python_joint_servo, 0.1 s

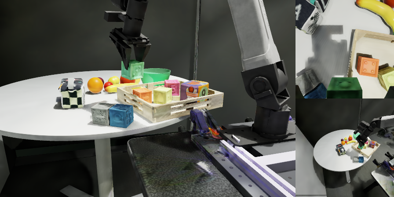R joints 32 112 95 -51 3 6, 360 224 162, 35 17 -92, 44 -90 0, 44. Camera -369 356 278, 93 -23 -29, -24 -97 0
arm.servo_j([0.564, 1.947, 1.660, -0.884, 0.044, 0.102])
arm.gripper.move(0.044)

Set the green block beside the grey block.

arm.servo_j([0.630, 2.054, 1.803, -0.980, 0.009, 0.017])
arm.gripper.move(0.000)
